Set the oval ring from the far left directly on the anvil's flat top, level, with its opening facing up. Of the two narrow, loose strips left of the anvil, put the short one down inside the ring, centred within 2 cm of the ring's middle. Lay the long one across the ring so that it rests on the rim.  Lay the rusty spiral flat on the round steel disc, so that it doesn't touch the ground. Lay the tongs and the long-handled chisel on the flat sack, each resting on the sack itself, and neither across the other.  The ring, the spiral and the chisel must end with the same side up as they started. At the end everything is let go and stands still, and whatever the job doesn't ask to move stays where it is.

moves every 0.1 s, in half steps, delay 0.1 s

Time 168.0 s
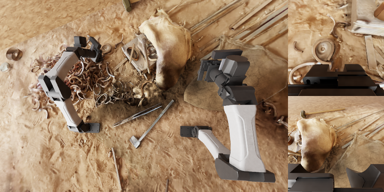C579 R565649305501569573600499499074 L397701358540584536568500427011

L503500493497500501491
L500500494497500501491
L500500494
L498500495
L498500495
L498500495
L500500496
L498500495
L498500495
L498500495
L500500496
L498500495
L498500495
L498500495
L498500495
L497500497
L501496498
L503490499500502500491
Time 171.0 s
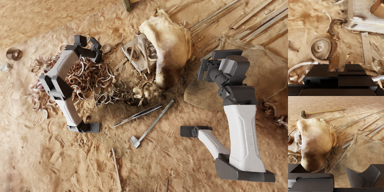C579 R565649305501569573600499499074 L397701356541587529564495423010

L528478525515520489491
L528478527515520489491
L530478528515522489491
L531478530517522490490
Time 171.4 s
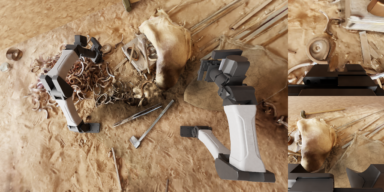C579 R565649305501569573600499499074 L397701355542587526561494421011

L532478531518522488490
L534478534518522488490
L535478534519522486490
L535478534521522487490
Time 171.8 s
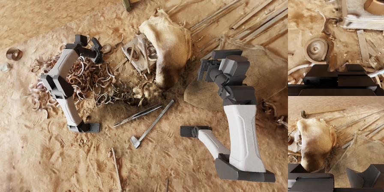C579 R565649305501569573600499499074 L397701354543587523557493418011

L538478538521522485490
L538478538521522485490
L540478539521522485490
L541478541523522486490
